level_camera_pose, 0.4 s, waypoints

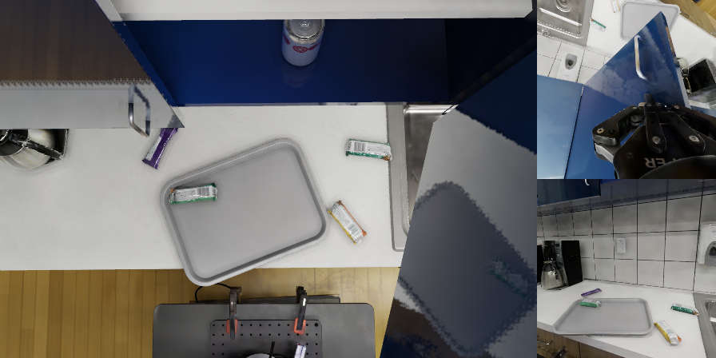R 216 639 -183, -31 72 62, -89 1 -45, 0. Camera 1414, 1 99 12, 100 -1 0
R554660204469572562411501455000

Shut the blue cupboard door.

R521661218476569568406500467000
